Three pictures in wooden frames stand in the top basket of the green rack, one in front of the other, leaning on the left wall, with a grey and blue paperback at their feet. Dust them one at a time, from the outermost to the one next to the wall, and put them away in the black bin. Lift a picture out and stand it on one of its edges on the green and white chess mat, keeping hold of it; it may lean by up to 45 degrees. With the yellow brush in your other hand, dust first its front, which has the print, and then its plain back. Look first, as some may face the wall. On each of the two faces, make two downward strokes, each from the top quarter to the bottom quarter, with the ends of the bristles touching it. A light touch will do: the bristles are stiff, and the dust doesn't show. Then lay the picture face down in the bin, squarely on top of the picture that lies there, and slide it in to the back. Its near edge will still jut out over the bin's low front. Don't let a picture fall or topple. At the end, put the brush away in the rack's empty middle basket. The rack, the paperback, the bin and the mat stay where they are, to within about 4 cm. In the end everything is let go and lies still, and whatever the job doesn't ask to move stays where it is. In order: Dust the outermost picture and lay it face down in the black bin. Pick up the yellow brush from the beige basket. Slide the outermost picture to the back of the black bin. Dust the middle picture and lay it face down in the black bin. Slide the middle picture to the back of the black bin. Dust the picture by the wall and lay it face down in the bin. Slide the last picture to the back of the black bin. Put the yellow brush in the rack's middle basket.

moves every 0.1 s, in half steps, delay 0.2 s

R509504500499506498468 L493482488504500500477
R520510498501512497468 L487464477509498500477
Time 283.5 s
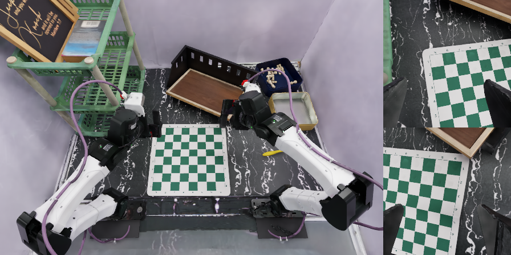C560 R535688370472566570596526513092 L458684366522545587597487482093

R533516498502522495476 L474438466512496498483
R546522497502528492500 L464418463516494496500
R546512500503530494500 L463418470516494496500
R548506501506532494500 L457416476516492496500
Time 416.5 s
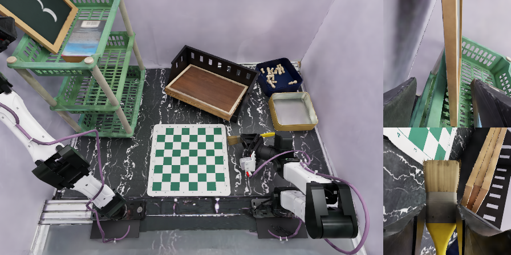C560 R548720363421542545474411538037 L364602396481484597590459511070

L503498496
L503498496
L504498498
L504498498
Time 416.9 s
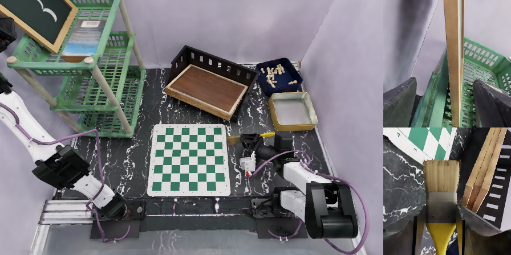C560 R548720363421542545474411538037 L364602396481484597591459511070

L504498498
L503498496
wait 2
L504496498
L504494498
L504494498
L503494496
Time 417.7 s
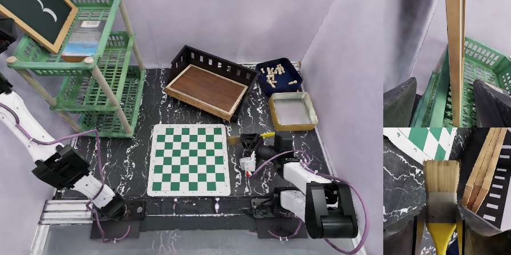C560 R548720363421542545474411538037 L364602396481485597590459511070

L502494499
hold
hold
hold
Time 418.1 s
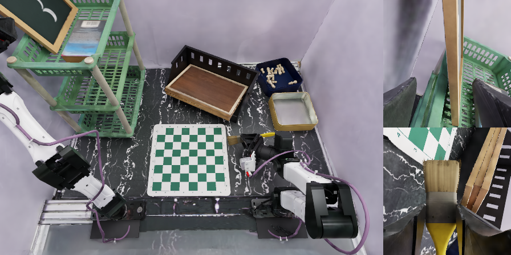C560 R548720363421542545474411538037 L365602396481484597591459511070

L503508514500500496500
L508516530501500493500
L508516544501500493500
L505516550501500493500
L496512546
L486512544
L484510541
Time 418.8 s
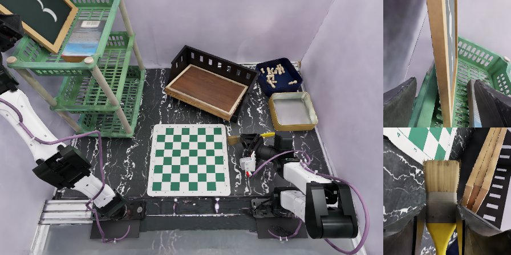C560 R548720363421542545474411538037 L368603402482484597590457509070

L487508535499498498500
L490506531499500498468
L491508530499500498468
L491510530498500496477
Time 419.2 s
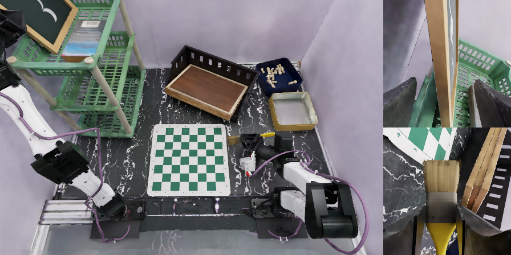C560 R548720363421542545474411538037 L367602405482483597590457509061

L492516527
L493514524
L490516519496500497492
L491514516496500497492
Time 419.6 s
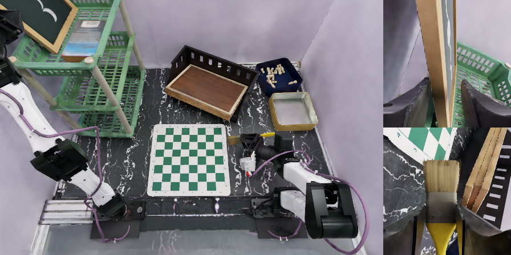C560 R548720363421542545474411538037 L368602407483482597590458508037

L491516516495500496494
L490516515
L490518515
L493518513
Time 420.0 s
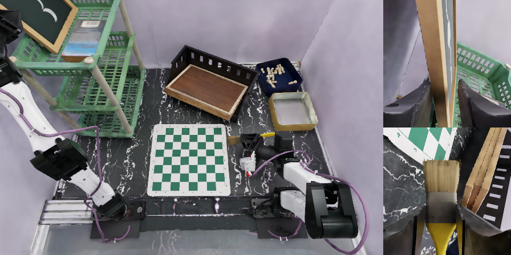C560 R548720363421542545474411538037 L367601408482482597590458508030

L496518509495500496469
L498510505496500497469
L500500500500500500481
L496502500499498503485
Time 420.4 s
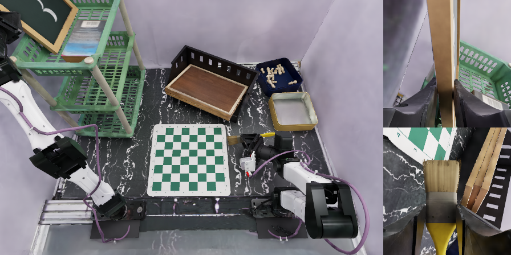C560 R548720363421542545474411538037 L367603409483484597589455508016

L495502498500498504485
L495502498500498504485
L495504498
L496504500
hold
L498504501
hold
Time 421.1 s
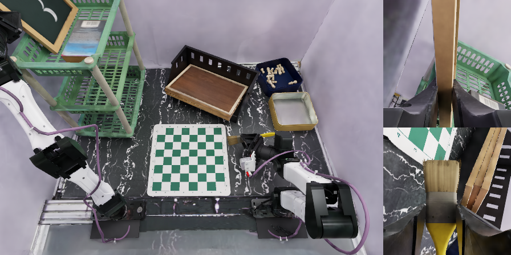C560 R548720363421542545474411538037 L367603410483484597589455508015

hold
L498504501
L498504501
hold
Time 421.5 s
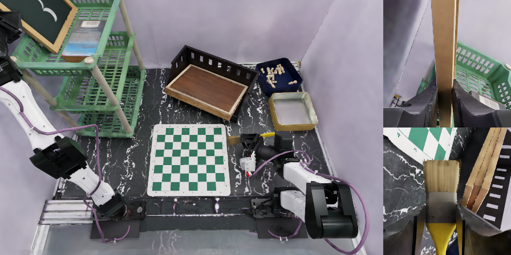C560 R548720363421542545474411538037 L367603410483483597589455508015

L498504501
L498504501
L497504499
L498504501
L498504501
L498506501
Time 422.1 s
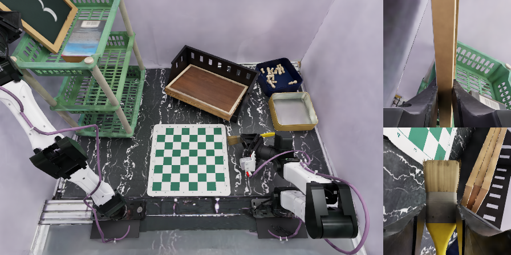C560 R548720363421542545474411538037 L368603410483483597590456508015

L496506502
L509488500505508502490
L519472497515518506490
L519464494517522506490
L517456489523522508490
L518442479524520507490
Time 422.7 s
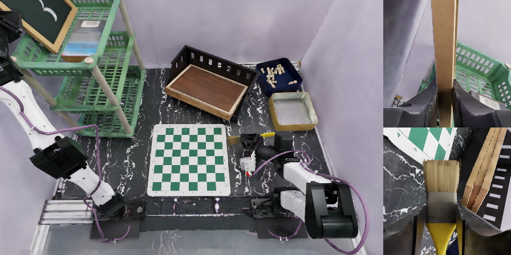C560 R548720363421542545474411538037 L368602410487480597591459504015

L522428470527518508490
L527408453531516506490
L534388438534514504490
L539372421536510499490
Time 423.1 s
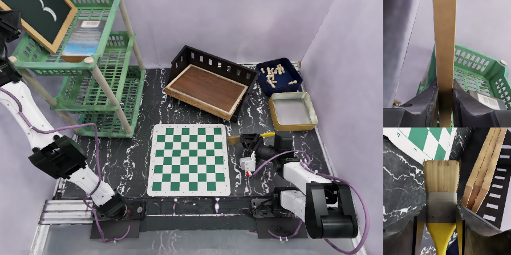C560 R548720363421542545474411538037 L368601409491478597592461499014

L542376427536510499490
L549378432535510501490
L556378437535512506490
L558380440534512508490
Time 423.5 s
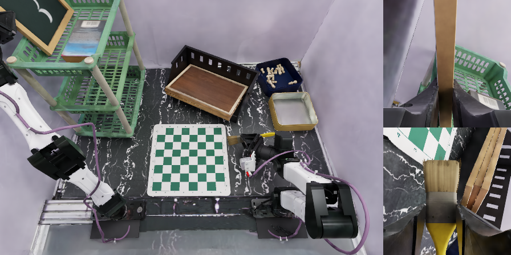C560 R548720363421542545474411538037 L365601407489477597590457500014

L558380440534512508490
L558380440534512508490
L557382441533510509490
L555370426535506506490
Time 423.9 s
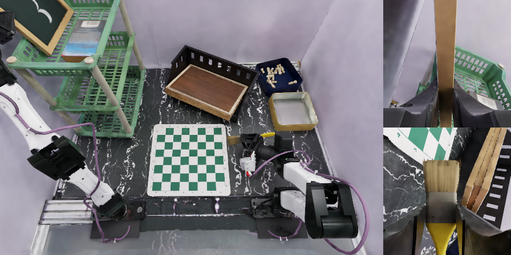C560 R548720363421542545474411538037 L366599405490476597590456498014

L555384426534504495490
L548412434527502483490
L541454459518502470490
L525496488506502458490
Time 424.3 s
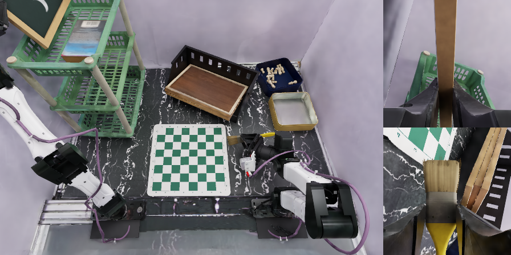C560 R548720363421542545474411538037 L375583394493464593591460491014

L495526519499500457490
L480544538494500456490
L473556547491500455490
L473560547489498456490
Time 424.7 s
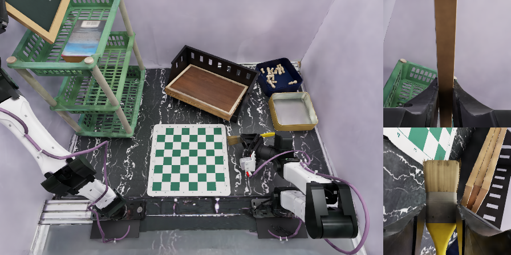C560 R548720363421542545474411538037 L385576386494459591588455485014

L477550540492498461490
L483536532494498469490
L487526526497498474490
L490524524499498478490
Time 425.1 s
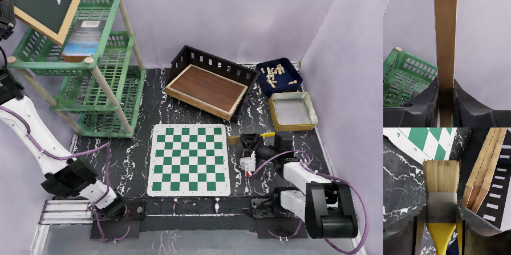C560 R548720363421542545474411538037 L386581389491464593581444486014

L492528527497498479490
L489530529497498479490
L482528533498498480490
L474530532497498481490
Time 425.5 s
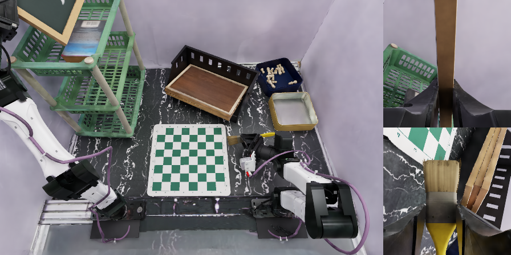C560 R548720363421542545474411538037 L389581388491464593580441485014

L471528534497496481490
L469528535497496481490
L469528535498496483490
L471526534498496483490
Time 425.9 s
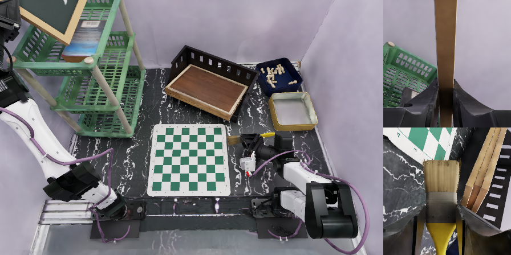C560 R548720363421542545474411538037 L389581388491464593579440485014

L472526532497496486490
L476522527499498489490
L480516522499498494490
L488510516
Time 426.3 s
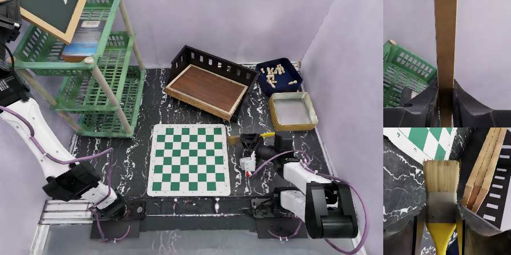C560 R548720363421542545474411538037 L387584391487467593575435487014

L498498505
L506488494503502505490
L512484489506502506490
L512484489504502507490
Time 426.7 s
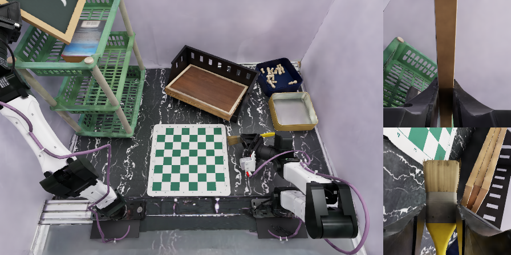C560 R548720363421542545474411538037 L384586393485469594573433489014

L512486489503502505490
L511490491
L511492491
L510492492
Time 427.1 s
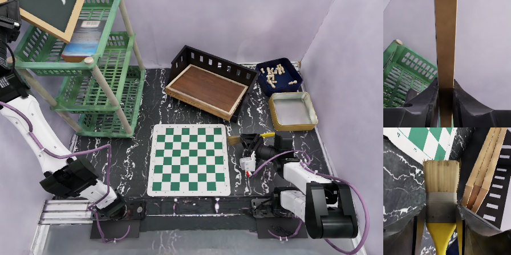C560 R548720363421542545474411538037 L384585393485467593574434488014

L510492492
L510492492
L507492492
L505494493
L504496495
